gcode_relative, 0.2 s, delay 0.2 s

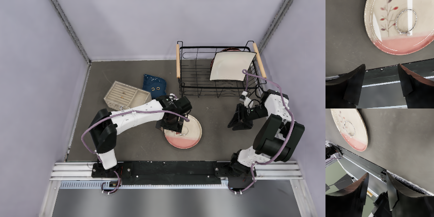R 189 -299 119, 10 61 -79, -14 -78 -62, 37. L 173 11 120, 21 -5 -98, -25 -97 0, 69. Camera -160 18 946, 48 3 -88, 0 -100 -3

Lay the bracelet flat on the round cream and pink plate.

T1 G91 G1 X0.0 Y0.0 Z0.0 A0.0 B0.0 C0.0 S38.3
T2 G91 G1 X-0.1 Y-0.1 Z-0.4 A0.0 B0.0 C0.0 S70.5
